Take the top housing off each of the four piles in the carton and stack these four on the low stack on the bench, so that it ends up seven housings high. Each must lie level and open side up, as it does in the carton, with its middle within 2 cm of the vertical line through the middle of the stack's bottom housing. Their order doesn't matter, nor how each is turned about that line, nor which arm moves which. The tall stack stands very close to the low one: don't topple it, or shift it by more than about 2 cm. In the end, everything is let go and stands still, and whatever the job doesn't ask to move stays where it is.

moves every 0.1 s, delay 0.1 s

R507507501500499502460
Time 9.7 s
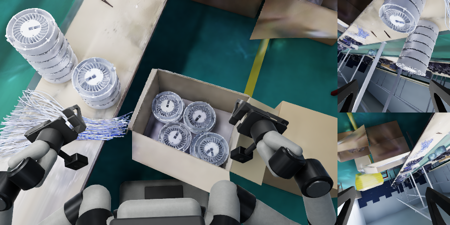C571 R555682315500562578411465528089e596711228 L432680311499562578413539468089e394710223

R512515502500496504460
R525531505499495508460
R533542507499494511462
R536552508497494514478e483533488
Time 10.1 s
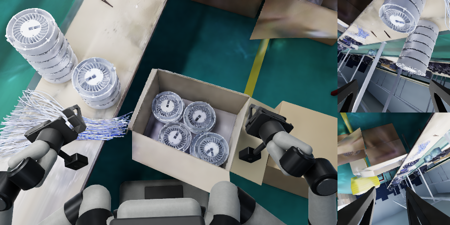C571 R562690317491562578412459522030e593717224 L432680311499562578413539468089e394710223

R534555509497494515494e485532497
R528555512498495515500
R523556514496496515500
R513560516493498515500
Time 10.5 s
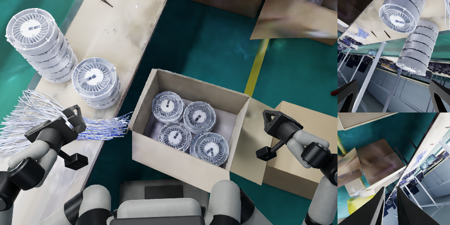C571 R576714322472563572420443519015e587729222 L432680311499562578413539468089e394710223

R507559518493500515500
R497559520491501515500
R492559522490503514500
R484557522488505513500e493515514
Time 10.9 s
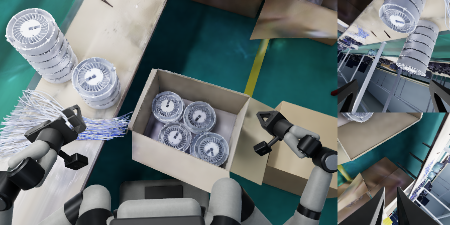C571 R577741330459566563434431529015e585735225 L432680311499562578413539468089e394710223

R481556522487506512500e494513515
R478556519484505509500
R476557516482504507500
R472557511478503503500
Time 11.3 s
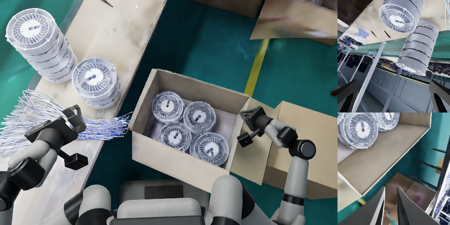C571 R566768339450571550451430551015e583740232 L432680311499562578413539468089e394710223

R471556507476502500500
R470548502475500497500
R471543497474499494500
R471537494474497492500
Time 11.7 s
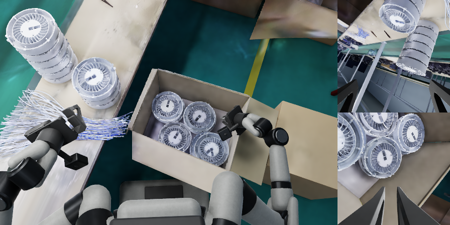C571 R552791339453586521451455574015e584739243 L432680311499562578413539468089e394710223

R471535493474497492500
R474538494476498493500
R473542495479498494500
R482539497485498496500e485501534
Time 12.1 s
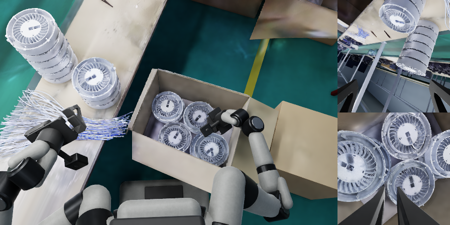C571 R540809334463592486444490582015e580740256 L432680311499562578413539468089e394710223

R486532499490499498500e489497529
R497523504496500498500
R499518505499501499500
R496513502
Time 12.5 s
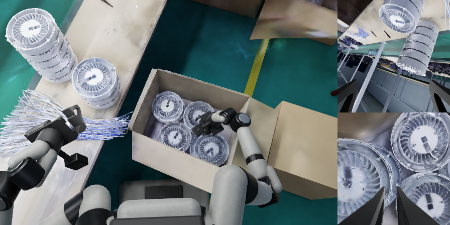C571 R538820334466591476444500583015e575740265 L432680311499562578413539468089e394710223

R496512499
R498506500e501495506
Re503494505
hold
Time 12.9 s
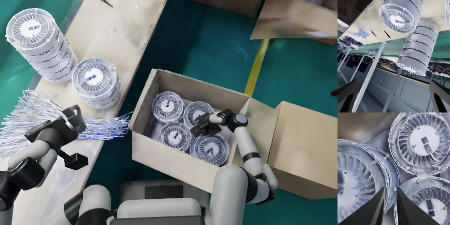C571 R535823333465591476443500582015e573741266 L432680311499562578413539468089e394710223

R504499501
R502500500
hold
hold
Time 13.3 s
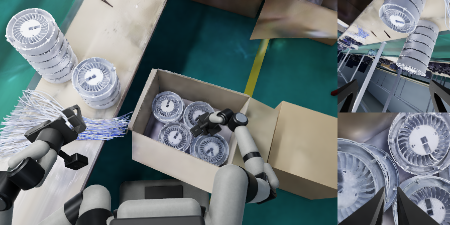C571 R536823334466591476443500582015e574740267 L432680311499562578413539468089e394710223

hold
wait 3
R500505498
R501510497
R501514496
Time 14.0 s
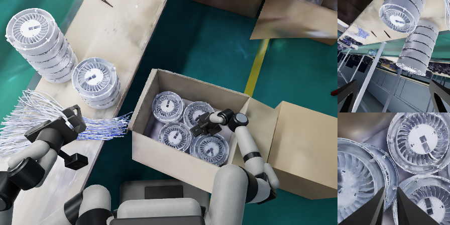C571 R537824334465591477444500583015e574740267 L432680311499562578413539468089e394710223

R500515497
R497513499
R498512500
R499511501
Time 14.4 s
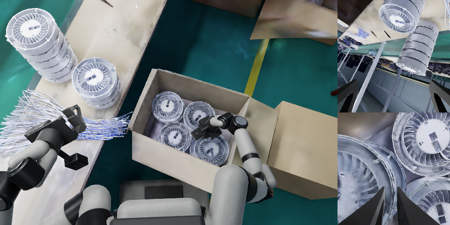C571 R537830331465591476444501583015e572741268 L432680311499562578413539468089e394710223

R499510501
R499508502
R499505503
R499502503
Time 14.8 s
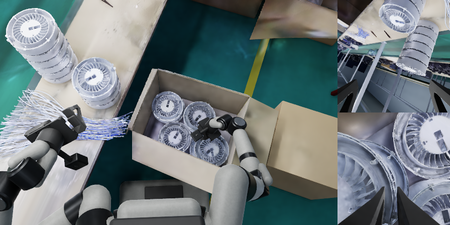C571 R537834331465591476444501583015e569742270 L432680311499562578413539468089e394710223

R499500502
hold
hold
hold
R500500501500499499485
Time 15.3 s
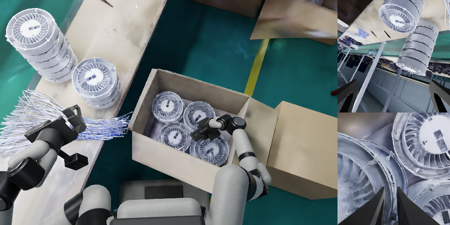C571 R537834331465591476444501583015e569742270 L432680311499562578413539468089e394710223

R499499501500499500485
R500499501
hold
hold
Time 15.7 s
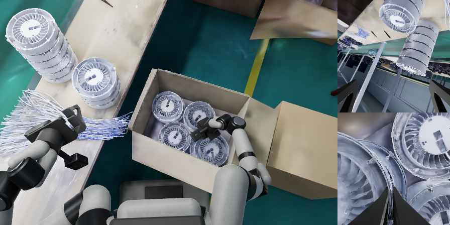C571 R537834331465591476443500582005e569742270 L432680311499562578413539468089e394710223

R500497501
R499494500
R499489501
R500487499
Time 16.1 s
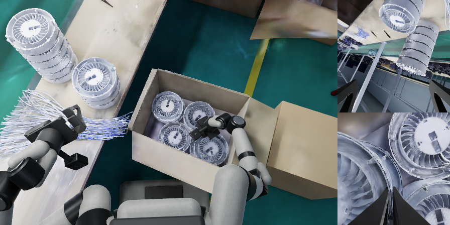C571 R536832333465591477443499582005e569742270 L432680311499562578413539468089e394710223

R501485497
R499483497498501499496
R495474501498502500496
R493466504499503500496
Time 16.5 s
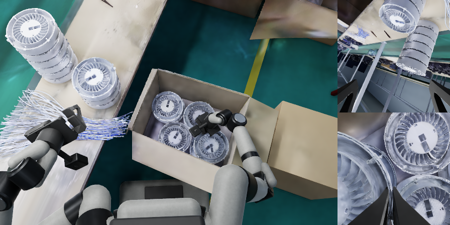C571 R535824335465591478445499583005e573741268 L432680311499562578413539468089e394710223

R486453511499505500496
R482444517499507501496
R477440521499508501496e513482510
R477439524500510500496e511478516
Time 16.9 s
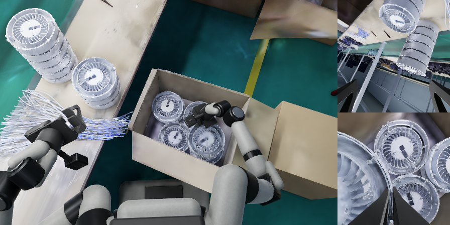C571 R528805340462590480453499588005e577738267 L432680311499562578413539468089e394710223

R476437525500510500496
R474438523500510501496
R472440521500511501496
R467438521500511502496e498475528
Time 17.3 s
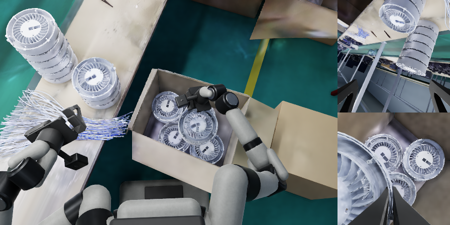C571 R519780351460591488469499595005e579730274 L432680311499562578413539468089e394710223

R467437522500512502496e497469533
R471434525502513501496
R469434525502513501496
R464437520501512501496
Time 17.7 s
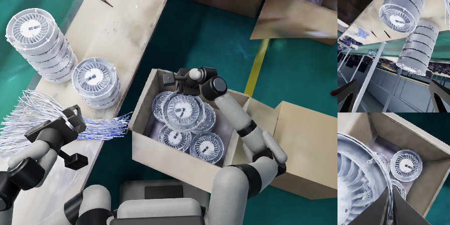C571 R507756359456590496489499599005e575720285 L432680311499562578413539468089e394710223

R462440520501512501496e479459536
R461441523501512501496e475452536
R456444524502512501496
R448447523502512501496
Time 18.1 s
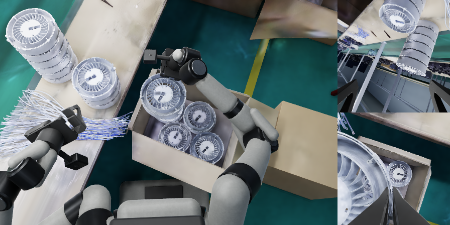C571 R490730369455589505510500599005e562704300 L432680311499562578413539468089e394710223

R439460520502511500496
R435468521502510501496e438463522
R433481518502509501496e435470515
R433490515501508501496
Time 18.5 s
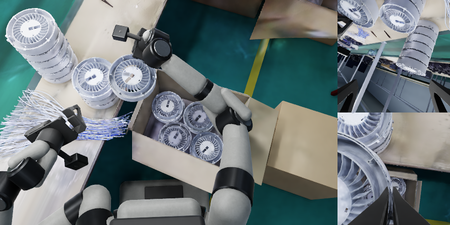C571 R469719377456589513525498597005e542693308 L432680311499562578413539468089e394710223

R441497510500505501496
R452500507500503501496
R465500507501503500496
R472502506
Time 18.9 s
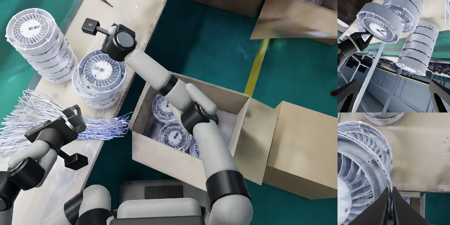C571 R448718380457589516533499594005e519687309 L432680311499562578413539468089e394710223

R477504504
R480503503
R486505502
R491506501
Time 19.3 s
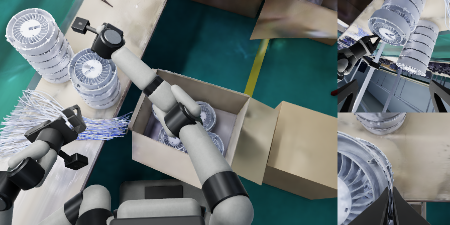C571 R440721382457589516534499594005e509683306 L432680311499562578413539468089e394710223

R496504501
R499502500
hold
R501502501
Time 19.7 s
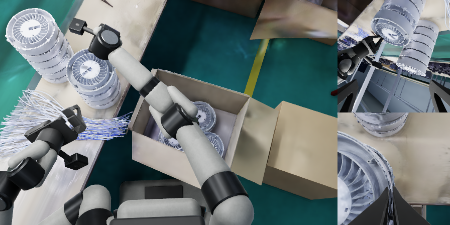C571 R439721382457589517534498594005e507683306 L432680311499562578413539468089e394710223

hold
R501502501
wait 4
R500503500
R501505500
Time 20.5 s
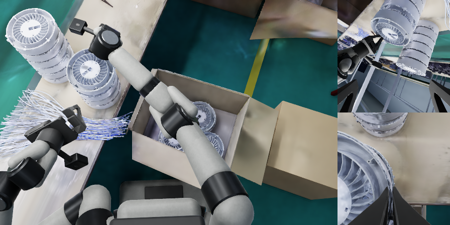C571 R439722382457589517534498594005e507683306 L432680311499562578413539468089e394710223

R500507500
R499506500
R499506500
R499506499
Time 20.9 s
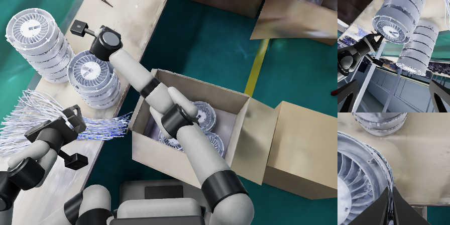C571 R439724382457589517534499594005e508685306 L432680311499562578413539468089e394710223

R499506499
R499505499
R499503500
hold
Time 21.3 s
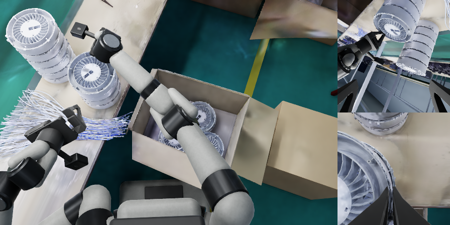C571 R438727382457589517534498594005e508686306 L432680311499562578413539468089e394710223

hold
hold
hold
R500500500500501500514
R500500500500501500512
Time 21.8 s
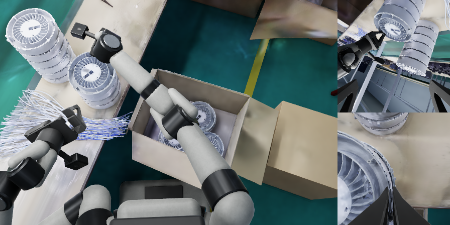C571 R438727382457589517534498594006e508687306 L432680311499562578413539468089e394710223

R500500500500500500509
hold
hold
hold
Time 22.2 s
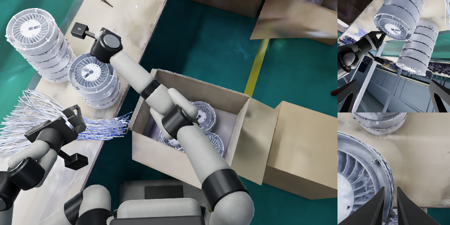C571 R438727382457589518534498594015e508686306 L432680311499562578413539468089e394710223

R500492499
R500484499
R504474500
R507471499
R521480499
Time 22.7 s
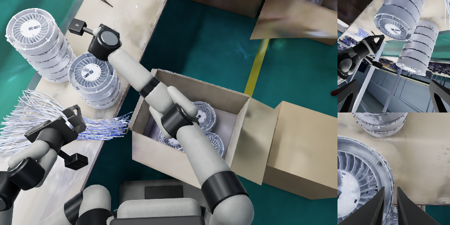C571 R439720382457589518534497594015e509684306 L432680311499562578413539468089e394710223

R532490498
R551499498
R565504498
R574506497499502500500
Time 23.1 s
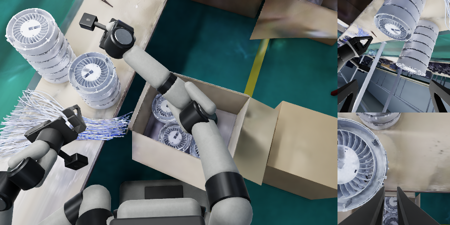C571 R456713382457588519533496594015e527686309 L432680311499562578413539468089e394710223

R576506496
R574513490500501500500
R573519485
R560531476e560523476
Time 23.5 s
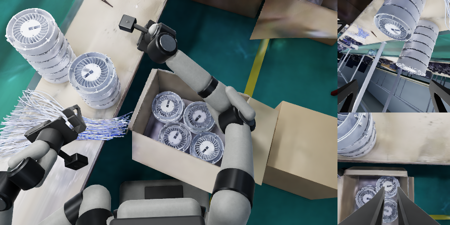C571 R484716379456587522534493594015e552694306 L432680311499562578413539468089e394710223

R550539471499501499500e552526472
R531550466
R517558461500500500500
R506567465
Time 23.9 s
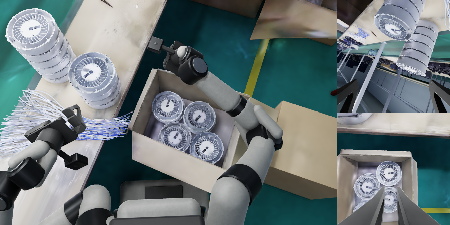C571 R498730369457587523534493594015e569705297 L432680311499562578413539468089e394710223

R502571471
R499574480500501500500
R493573484
R490573490501500500500
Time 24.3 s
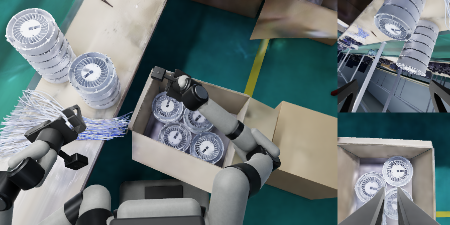C571 R499758359457587523535493593015e572724286 L432680311499562578413539468089e394710223

R488572495
R486571497
R486570499500500501500
R486570499
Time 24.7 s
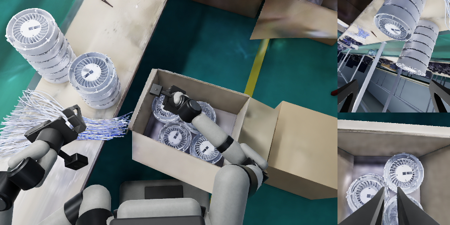C571 R495788358457587524535491593015e565737278 L432680311499562578413539468089e394710223

R486570498501500501500
R489566499
R490561500
R493548501
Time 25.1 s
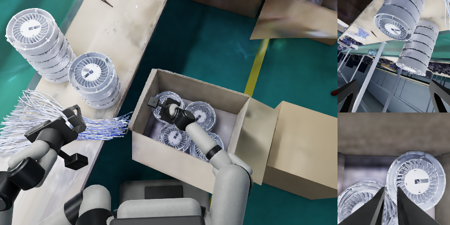C571 R492817357457587524535491593015e555745274 L432680311499562578413539468089e394710223

R493536501
R494525503
R496520502
R497512502
